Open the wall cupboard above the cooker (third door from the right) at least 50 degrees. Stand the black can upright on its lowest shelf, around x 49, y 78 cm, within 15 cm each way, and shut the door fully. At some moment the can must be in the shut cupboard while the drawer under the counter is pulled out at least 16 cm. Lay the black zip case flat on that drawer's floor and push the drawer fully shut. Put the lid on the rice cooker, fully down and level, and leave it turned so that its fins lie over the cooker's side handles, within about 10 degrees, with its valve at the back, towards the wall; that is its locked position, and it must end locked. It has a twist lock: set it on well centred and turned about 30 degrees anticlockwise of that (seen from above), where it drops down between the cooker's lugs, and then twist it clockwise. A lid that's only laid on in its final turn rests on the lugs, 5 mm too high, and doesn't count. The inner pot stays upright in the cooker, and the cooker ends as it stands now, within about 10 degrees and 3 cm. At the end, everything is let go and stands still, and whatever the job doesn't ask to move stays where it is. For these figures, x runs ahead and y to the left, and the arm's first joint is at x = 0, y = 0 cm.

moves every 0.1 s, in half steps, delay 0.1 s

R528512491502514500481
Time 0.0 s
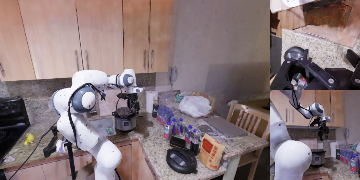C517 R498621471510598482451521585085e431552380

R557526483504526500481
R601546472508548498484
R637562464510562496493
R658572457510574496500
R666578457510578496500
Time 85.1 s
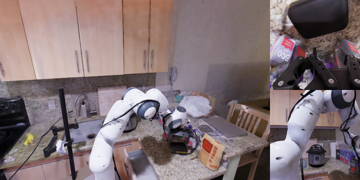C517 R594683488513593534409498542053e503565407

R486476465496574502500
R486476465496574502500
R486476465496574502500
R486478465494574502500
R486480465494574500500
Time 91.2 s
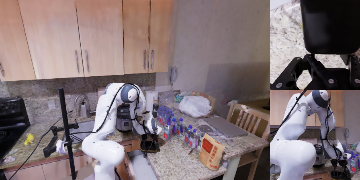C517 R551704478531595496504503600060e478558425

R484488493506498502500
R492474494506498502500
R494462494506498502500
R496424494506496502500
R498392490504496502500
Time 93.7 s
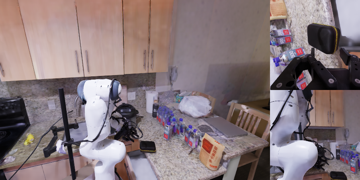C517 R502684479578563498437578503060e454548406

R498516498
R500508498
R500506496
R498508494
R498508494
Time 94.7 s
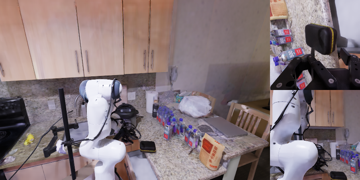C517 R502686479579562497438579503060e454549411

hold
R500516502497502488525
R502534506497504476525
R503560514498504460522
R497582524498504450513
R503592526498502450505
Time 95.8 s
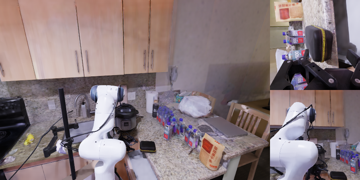C517 R508703480595530493470595501085e456568446

R570502505
R570496503
R564498501
R558502499
R536506500
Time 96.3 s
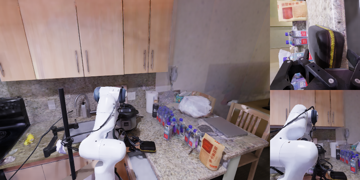C517 R519702480596526493474597501085e459570449

R518510501502500506500
R504510502502498506500
R500510504502498506500
R500510504502498506500
R500510502502498506500
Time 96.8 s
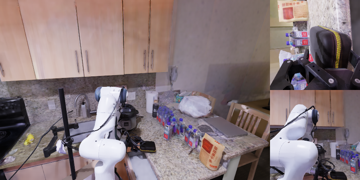C517 R523702480596525492475597501085e460570449

R502508502
R502504500
hold
hold
hold
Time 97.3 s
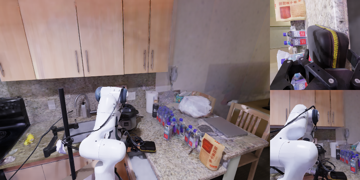C517 R523703480596528493472596502085e461570449

R500496498
R500496498
R500496498
R500496498
R500496498
R500496498
R500494498500500500460
R500492500500500500460
R500484500500500500460
R500480500500500500460
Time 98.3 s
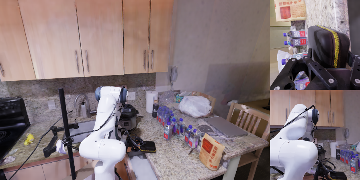C517 R523703480596528493472596502064e461569448

R500466500500500500460
R502452500498500500460
R500436492498508502460
R495426482498516504460
R488430458500536510490
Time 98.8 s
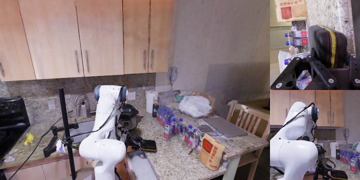C517 R523697479595529492471596505061e461565443

R479440441503552518490
R471450425503566524490
R468456419505574526490
R468468417507580526490
R470482419507582526490
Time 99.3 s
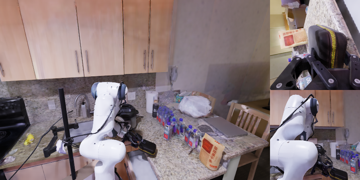C517 R519690466583541462465591521061e461559433

R474502419509584522490
R478516417509584518490
R480530419507584516490
R481542421509584514490
R485570439506564510490
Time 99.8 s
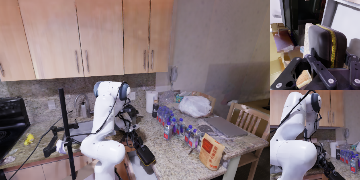C517 R516692449547555431472584547061e466557429

R488598454502546506490
R489614472498528504490
R487620483494516502490
R490608490492510500490
R496592498492506500490
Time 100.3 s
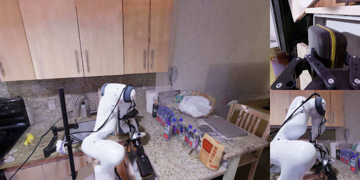C517 R515707440528560425481580557061e473562435

R502574502492504498490
R506560502492502498490
R508540504494500498490
R506526504494500498490
R506514504494500498490
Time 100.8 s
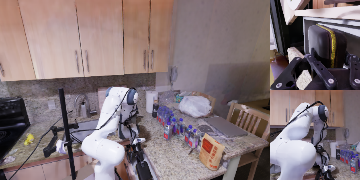C517 R514719439526560424481580557061e478570443

R504508504494500498490
R504506502494500498490
R504506502494502498490
R502504500494502498490
R502502498494502498490
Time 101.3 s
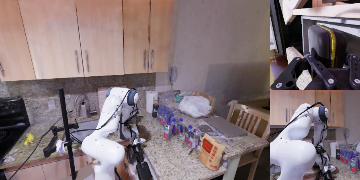C517 R515720440526560424481580556060e478571445

R500498496494500498490
R500494498
R498494500
R498494500
R496494502
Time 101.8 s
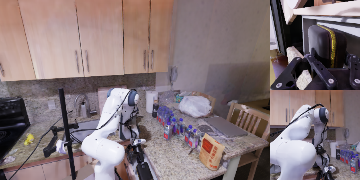C517 R515721440526557422482582554060e479573446

R494496500
R494496500
R496496500
R498496500
hold
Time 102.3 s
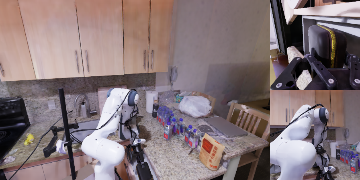C517 R515721440527557422482582554060e479573446

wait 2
R500506502506502502490
R500514504512502503490
R500514504512502503490
R500514502512500503490
R502512498510500504490
R502510498508500504490
R504510498508502504490
R504508498508502504490
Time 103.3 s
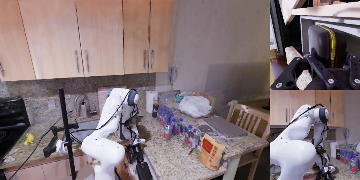C517 R514722441527559424481581556060e479572446

R504506496506500504490
R504504496
hold
hold
hold
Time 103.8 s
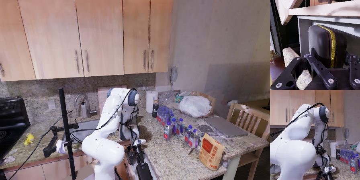C517 R515722440525562426481579559060e479572445

hold
hold
R500500504498500500525
R498502504498500500525
R496504510500500500525
R495506516502500500518
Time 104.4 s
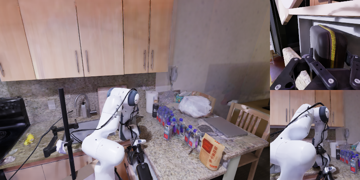C517 R515722440525562426481579559075e479572445

R491510526504500502510
R486514539508500504500
R482514549510500504500
R476512555510502504500
R472486557510502506500
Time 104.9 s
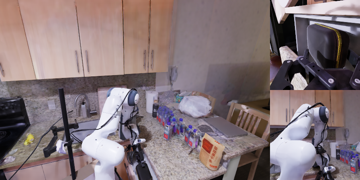C517 R514723445526565429479576562085e478570444

R469464559512504505500
R468418545512504505500
R469378531512504505500
R457352514509494512500
R442342503505482516500
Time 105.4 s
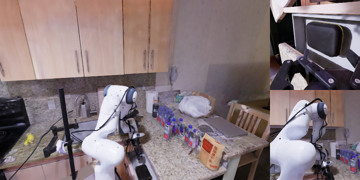C517 R511711455525571434476570567085e473564436

R418388494495458524500
R399436490487440529500
R385480487479426533500
R381504489473422533500
R384514495473418533500
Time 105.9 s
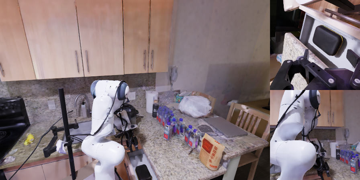C517 R498697455534573441447567552085e462553422

R390516503475416533500
R394516507478416535500
R396514509478416535500
R408512510481422531500
R416510510483430529500
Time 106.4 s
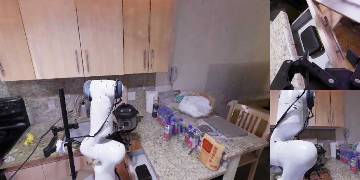C517 R478699455548572451418557504085e455552420

R434508509487446523500
R448508508491460518500
R466506507497476512500
R478506505498488508500
R484504505500494504500
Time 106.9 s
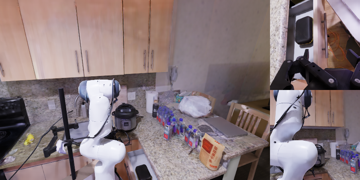C517 R468700456553575460415547474085e451551417

R484504507
R484506507
R484506507
R486504507
R490504504
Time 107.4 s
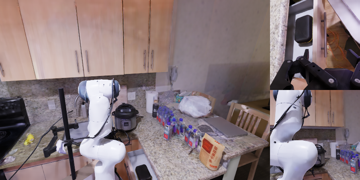C517 R468700456553575461415546473085e451551416

R494502502
R496502500
hold
hold
hold
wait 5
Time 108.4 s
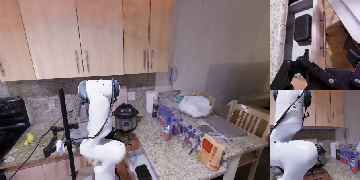C517 R467700456553576461415545472085e450551416

hold
R512526493500500500460
R523548485500500500460
R539574476500500500460
R553592468500500500460
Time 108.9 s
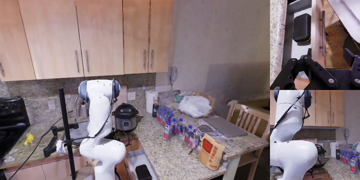C517 R467703456553576462415546473069e452552419

R558602461498502500463
R558604459498502500472
R554598462498502500481
R550592464500502500490
R547580470
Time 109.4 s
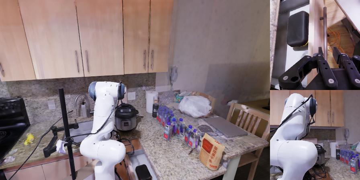C517 R477720449554575461416546473027e459559434

R545572474
R551560484500500498500
R558550489502500494500
R570536505503500488500
R585522516507500482500
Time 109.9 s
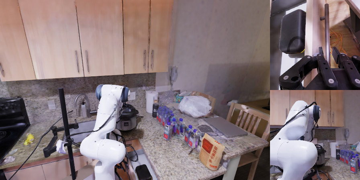C517 R485730445555574462416548474027e465566444

R599512528507498478500
R611504531507498474500
R616500533507496470500
R618498533507496468500
R614496533506496464500
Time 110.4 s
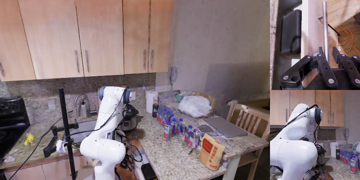C517 R497732449562570465421558477027e467570448

R609494531508496460500
R601492530510496456500
R595492528510496454500
R591492528510496452500
R589492528510496452500
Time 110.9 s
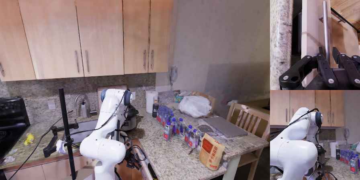C517 R513732453576557468437575483027e468577454

R591492530510494452500
R591490530510494454500
R585490528508494460500
R579488527506494466500
R571488525505494472500
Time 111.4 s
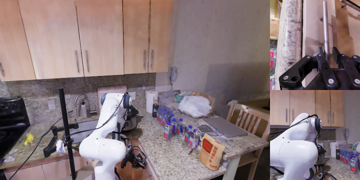C517 R522732456586542470453588488027e466585460

R565486523505494476500
R553486518503494482500
R541486514501494486500
R533486513500494490500
R527486511498494490500
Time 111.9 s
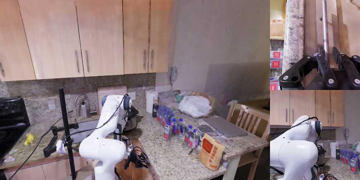C517 R528732458589536471460591490027e466590463

R524486509498494492500
R524486509498494492500
R522486509500494492500
R518488507500496494500
R510492506
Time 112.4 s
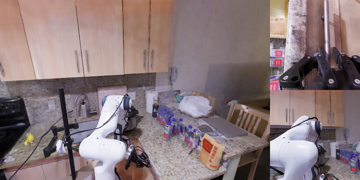C517 R530732459590533473463592489027e466590463

R508492504
R508492504
R508492504
R508492504
R508492506
R508492506
R508492504
R508492506
R508492506
R508492506
R484482511500500498515
R461472516500500498515
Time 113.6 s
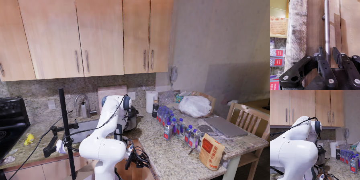C517 R530731459591533473463592488030e465590463

R429452521500500502512
R399438522498502506500
R382412509493504524500
R380382493486504539500
R389356479482504555500
